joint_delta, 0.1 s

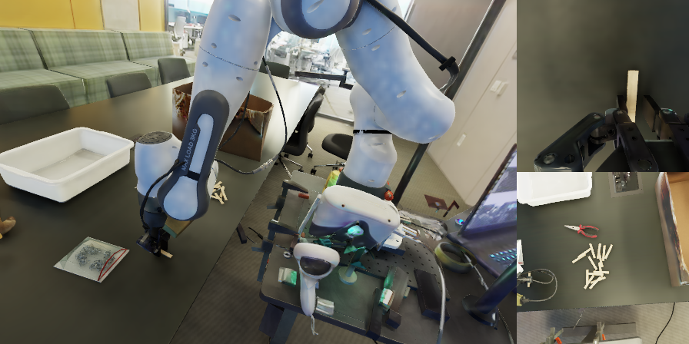R joints 40 46 -6 -123 15 169 22, 446 279 15, 0 1 -100, 1 100 1, 21. Camera 89 662 599, 25 -82 -51, -91 -38 16

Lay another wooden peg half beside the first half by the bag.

R502429478453488474482499
